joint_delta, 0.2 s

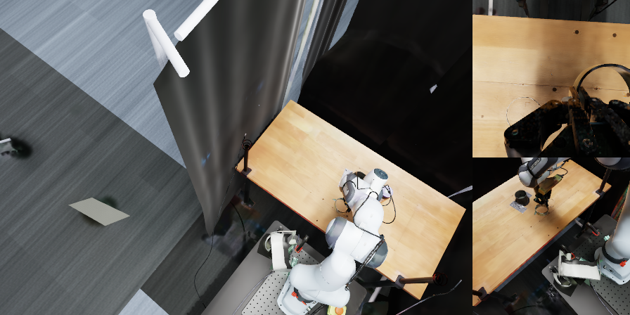R joints 16 13 -9 -128 2 125 -1, 456 61 112, -31 -5 -95, -12 99 -2, 4. Camera -253 241 1870, 28 25 -93, 66 -75 0

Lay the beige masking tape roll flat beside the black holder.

R503583502600505481527496
